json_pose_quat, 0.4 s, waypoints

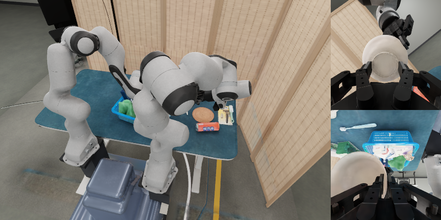R 315 -322 289, 15 83 -54, -99 16 -3, 6. L 369 -254 279, 0 -99 12, -76 -8 -64, 49. Camera -522 -440 1022, 67 22 -71, 31 -95 0
{"right": {"position": [0.315, -0.322, 0.289], "rotation": [0.375, -0.572, 0.664, 0.301], "gripper": 0.006}, "left": {"position": [0.369, -0.254, 0.279], "rotation": [0.314, 0.278, -0.601, 0.680], "gripper": 0.049}}

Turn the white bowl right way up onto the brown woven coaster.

{"right": {"position": [0.314, -0.322, 0.291], "rotation": [0.377, -0.569, 0.665, 0.304], "gripper": 0.000}, "left": {"position": [0.369, -0.253, 0.280], "rotation": [0.314, 0.283, -0.598, 0.681], "gripper": 0.068}}
